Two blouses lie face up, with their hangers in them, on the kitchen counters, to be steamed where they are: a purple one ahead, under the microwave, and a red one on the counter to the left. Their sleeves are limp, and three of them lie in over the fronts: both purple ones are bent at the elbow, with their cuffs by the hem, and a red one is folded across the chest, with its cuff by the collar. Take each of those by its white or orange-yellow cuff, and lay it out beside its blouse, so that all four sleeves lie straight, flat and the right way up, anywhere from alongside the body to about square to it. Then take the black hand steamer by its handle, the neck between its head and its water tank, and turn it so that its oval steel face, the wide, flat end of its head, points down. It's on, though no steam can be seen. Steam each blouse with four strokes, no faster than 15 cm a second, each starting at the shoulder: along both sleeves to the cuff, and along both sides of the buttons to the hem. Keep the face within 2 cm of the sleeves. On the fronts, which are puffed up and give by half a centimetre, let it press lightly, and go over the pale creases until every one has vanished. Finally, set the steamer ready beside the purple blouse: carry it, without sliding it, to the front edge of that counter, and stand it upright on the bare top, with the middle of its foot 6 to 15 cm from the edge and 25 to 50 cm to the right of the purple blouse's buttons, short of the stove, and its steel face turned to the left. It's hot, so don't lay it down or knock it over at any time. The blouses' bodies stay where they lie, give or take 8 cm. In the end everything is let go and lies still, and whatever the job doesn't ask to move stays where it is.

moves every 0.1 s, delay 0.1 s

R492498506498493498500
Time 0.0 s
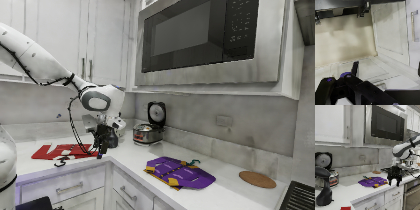C502 R430573436470595514447472580087e361473354

R484496512495485496500
R477496517493479494500
R473496520492475494500
R474496520492474494500
R476496520492474494500
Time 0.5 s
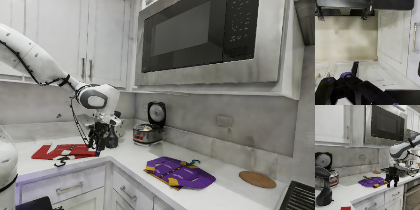C502 R421573441475597502429480567087e361473355

R477497520491474494500
R477498520491474494500
R477498521491473494500
R477498521492473494500
R478498522492473495500
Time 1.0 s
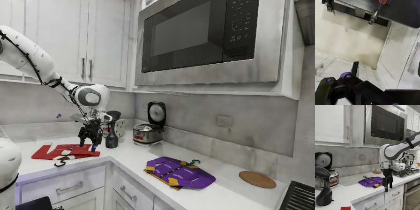C502 R411574448486598486410493542087e363472358

R478498522492474495500
R478498522492474494500
R477498522491474494500
R477497523491473494500
R477497523492473494500
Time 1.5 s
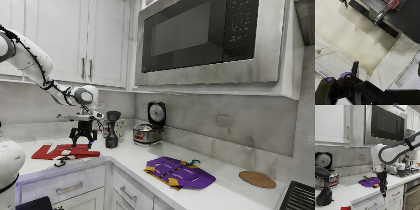C502 R401575455500597475401503511087e365471364

R477497524492474494500
R477497524492474494500
R477497524492474494500
R477497524492474494500
R476497525492474494500
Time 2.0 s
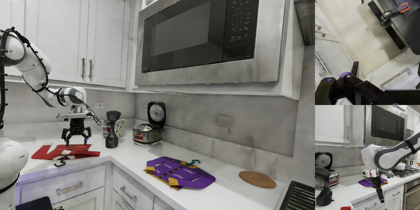C502 R391576463518594471403512478087e366470371

R476497525491474494500
R476497525491474494500
R476498526492474493500
R475498526492475493500
R475498526492475493500
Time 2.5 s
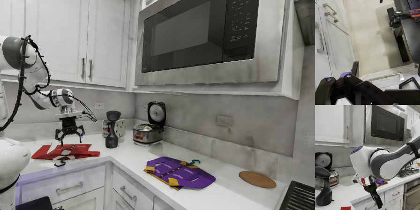C502 R381577470536589472417517447087e367471379

R475497526492475493500
R475497527492475493500
R474497527492475493500
R474497527492475493500
R473498528493475493500
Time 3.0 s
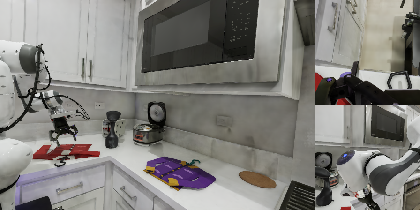C502 R371578478552583480440518422087e367472387

R473498528493475492500
R473498528493475492500
R473498527493475492500
R473498528493475491500
R473498528493476491500
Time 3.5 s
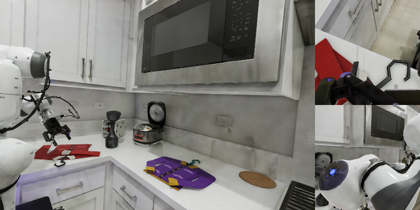C502 R361579487565576494471517406087e366474395

R472498528493476491500
R472499528494476491500
R473499527494477491500
R477499524495480492500
R480498521496483493500
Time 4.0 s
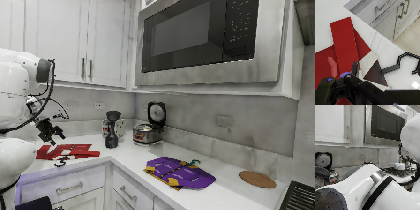C502 R351580495572568511503513401087e364477402

R487497516497489495500
R490496514497491496500
R491496514498492496500
R491495513498492496500
R490496512498492496500
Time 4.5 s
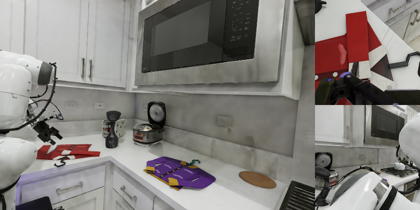C502 R347581499574565518516510402087e363478405

R490497512498493496500
R490497512498493497500
R491497511498494497500
R493496509499496498500
R495495508499497498500
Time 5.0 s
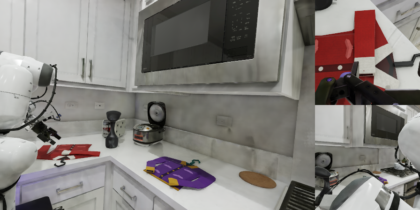C502 R345582501574563523524507403087e363479407

R496495506
R497494506
R497494505
R498494505
R498495504
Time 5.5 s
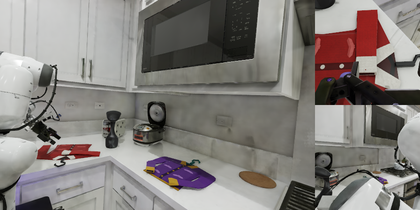C502 R344581502574563524526507404087e362479407

R499497503
hold
hold
hold
hold
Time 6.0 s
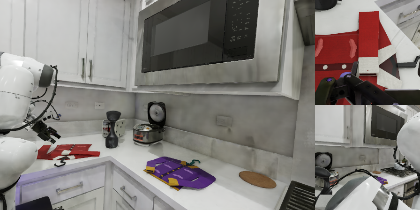C502 R344580503574563524526506404087e362480408

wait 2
R494503505500495498500
R490505510499490496500
R486507512499487495500
R488508509499490497500
R492509508499491498500
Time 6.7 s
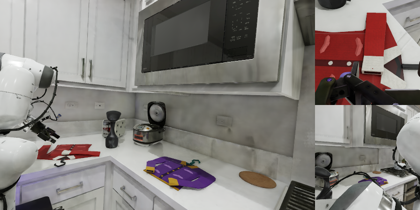C502 R341581505575559531535504407087e361481410

R495510508498492498500
R497510508498491498500
R496512508499491499500
R496512507499491499500
R497513506499491499500
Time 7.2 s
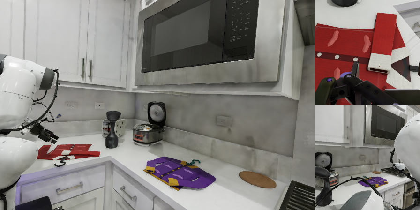C502 R339583509574556537544501410087e361482412

R498511503499493499500
R499509501499495500500
R500507499499497501500
R501505499500497501500
R501504499
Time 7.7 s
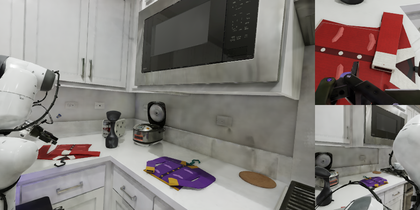C502 R338585510574555540548499412087e361483413

R501504498
R502503498
R503501498
R502498498
R501496498
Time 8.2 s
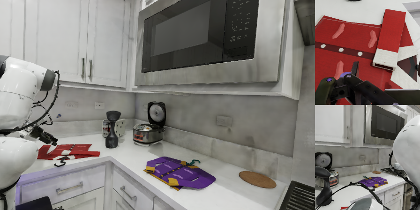C502 R339587510572556541550499413087e361483413

R500496498
R500497499
hold
hold
R500502500
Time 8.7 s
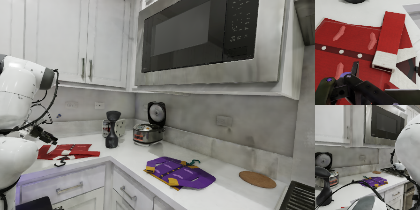C502 R339585510572555542550500414087e361482411

R500502500
R499502500
R499502500
R499502500
R499502500
R499502500
R499502500
R499502500
R499502500
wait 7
R504509503501503497500
R509518505503506494500
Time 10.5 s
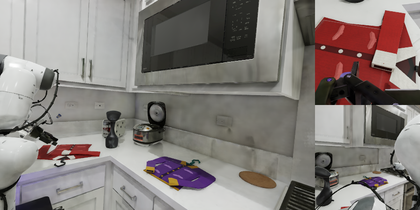C502 R339586509572556541550500413087e360483413

R514527507504508491500
R515532510505509488500
R515534513505509487500
R515533514506510487500
R517525516505507490500
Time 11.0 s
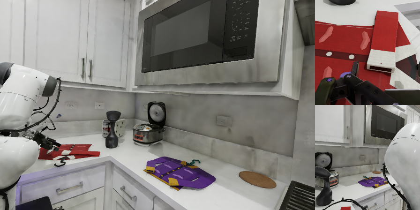C502 R345598510582545535540499408087e358490422

R519517516503504493500
R519508515502502496500
R518501513502501497500
R513497511502500498500
R509497509
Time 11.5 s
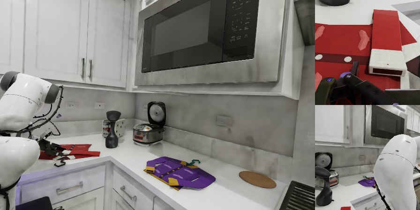C502 R351604514586541532535499406087e356497429

R506498507501499499460
R504498506501499499460
R503499506501499499460
R503499505501499499460
R503499504501499499460
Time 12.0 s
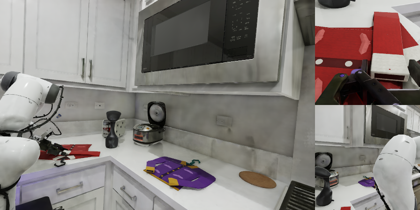C502 R351603515586540533536500407054e356497429

R504500503500499499460
R503501502500499499460
R503501501500500500460
hold
hold
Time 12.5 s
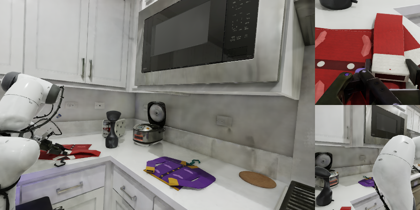C502 R352603516586539533536500407054e357497430

hold
hold
R500486499498500504490
R501472499497500508490
R509451500494501515490
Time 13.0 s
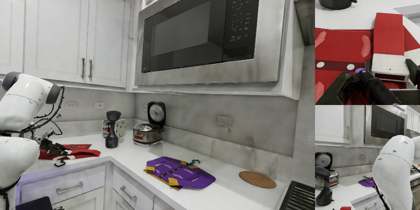C502 R352603516585541533536500407054e359494427

R517431500492501520490
R530420500491502522490
R527437496494500516490
R532441493494500516490
R537451492494501517490
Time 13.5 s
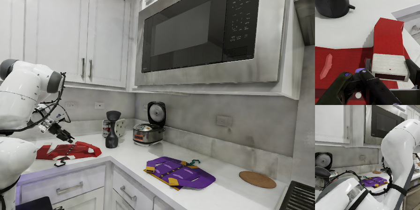C502 R361581520574563525531501405054e368483414

R545451495493502520490
R549455497494502519490
R547460499495502517490
R542467500496501515490
R526477500497500511490
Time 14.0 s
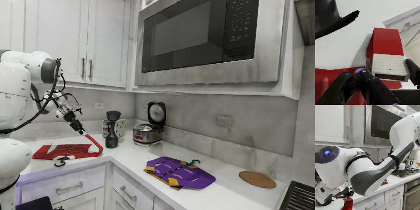C502 R379567520559579515525499403054e373476402

R525481503497500512490
R527482505497500513490
R534481507498501514490
R529482507499500511490
R531484508499500512490
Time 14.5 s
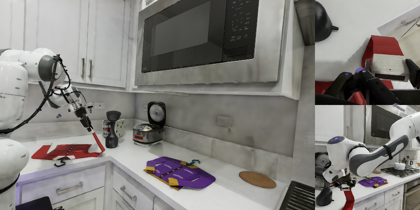C502 R393563521549587509521498402053e376475400

R531487508499500513490
R535488510499501515490
R528490511499500512490
R530494513499500512490
R530499515499500513490
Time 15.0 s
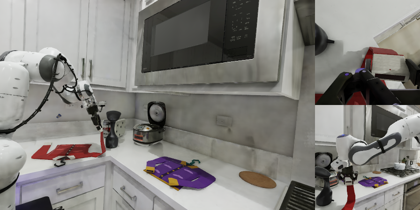C502 R407560522537593505517499402053e381476401

R535501515499500515490
R528499514499500513490
R529502514499500513490
R529505514498500514490
R533507514498500515490
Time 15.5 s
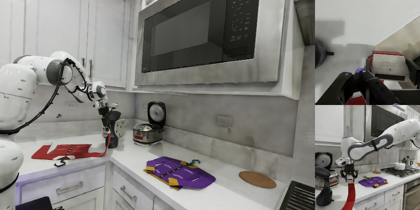C502 R420563525524597502514499401053e388480406

R526505514499499513490
R527508515499499513490
R526512515499498514490
R529515515499498516490
R524511514499498513490
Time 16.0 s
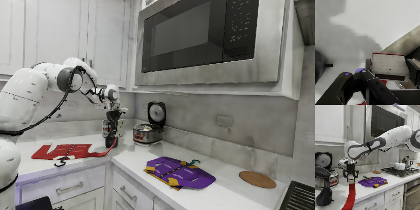C502 R433570527509600500512498401053e397486412

R524515515499498514490
R522518516500498515490
R524522517500497516490
R519517515500497513490
R518521515500497514490
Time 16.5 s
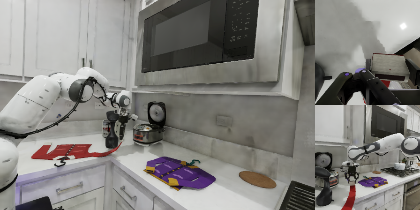C502 R444580528494600497511498401053e407496419

R515525516500497515490
R515529516500497517490
R512522515501497514490
R510526515502497514490
R508529515502497515490
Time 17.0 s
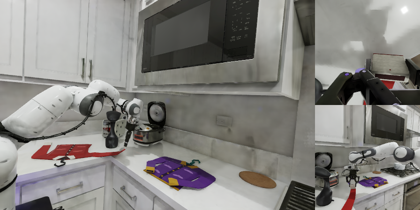C502 R451592529477597494511497401053e416510426

R504522514502497513490
R502524514502497513490
R500524514502497513490
R497515514502497510490
R497506514503498506490
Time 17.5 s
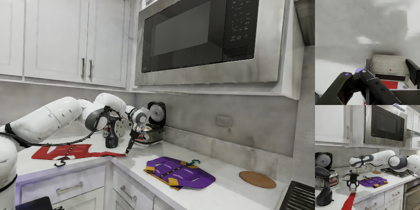C502 R453603529463593492512496401053e421524431

R495505515503497503490e497521510
R493504515503497501516
R493504514503497500516e495510507
R493504513503497500516
R493502512503497500510
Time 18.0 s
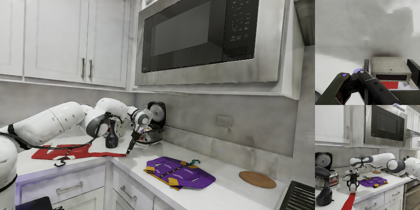C502 R453604530460591492512497401068e421530433

R495498511503497499500
R498495507503498499500
R501494503
R502495500
R502497497
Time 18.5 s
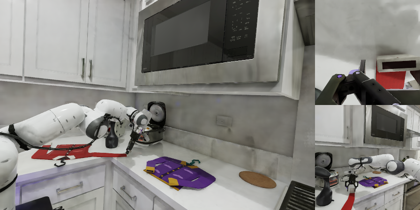C502 R452605534461592494514500401068e420532435

R500498497
R499499496
R497476492
R494454488
R494456487
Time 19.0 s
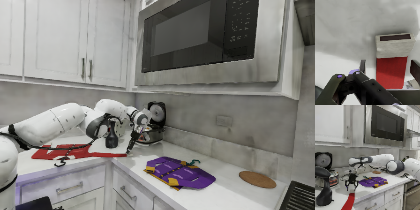C502 R453601534461592496514501401068e420530434

R494468486
R494486486497500501500
R494499488496501502500
R494505490496501502500
R494504491497501502500
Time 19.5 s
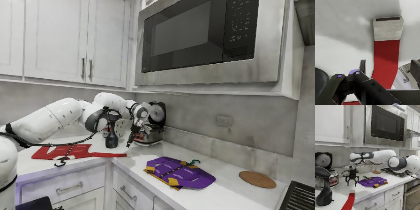C502 R452592533462593496515501401068e420524432

R495501493497501502500
R497498496
R498495498
R499496501
R499497502
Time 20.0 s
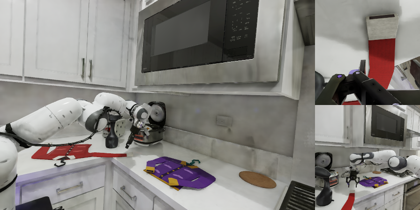C502 R451593531461592493514499401068e420524432

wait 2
R502501501
R502501501
R502501501
R502501501
R501501501
R501501501
R501501501
R501501501
R501502501
R501502501
R501502501
R501502501
hold
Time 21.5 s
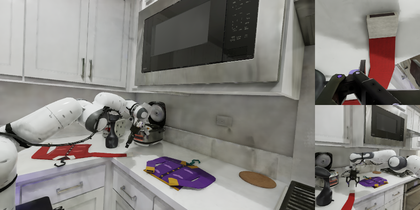C502 R451593531460592494514499401068e420524432

hold
hold
hold
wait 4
R506496492498507497506
R513492483496514495506
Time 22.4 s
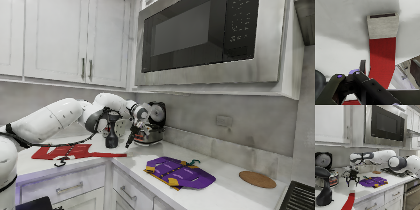C502 R451593531461592494513499401070e420523431

R520491474494520492511
R523491465492523491506
R523492458492525491511
R522495456492526491506
R520497454492527492506
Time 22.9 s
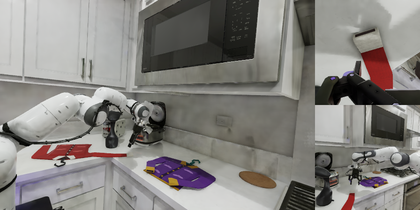C502 R461590524468595496487492401086e421514426

R518499453492527492500
R517499454493527492500
R517499455494528493500
R516499455495528493500
R517499455496528493500
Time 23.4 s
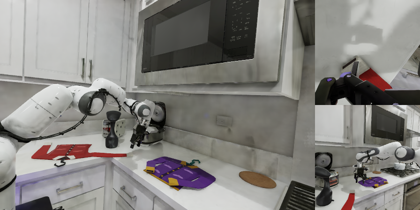C502 R470590513477597496457486411087e419504418

R516499455496529493500
R516499455497529494500
R515499456497529494500
R515499456498529494500
R515499457499529494500
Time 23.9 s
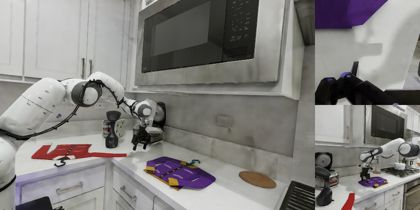C502 R479589501485599496429486430087e417496412

R515499457499529494500
R515499457499529495500
R515500457500529495500
R515500457500530495500
R515500457500530494500
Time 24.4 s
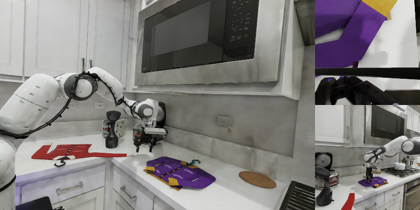C502 R487589490491600497410491457087e414491407

R508500466501522496500
R507500468501520496500
R506500470502519497500
R506500471502519497500
R504500475502515497500
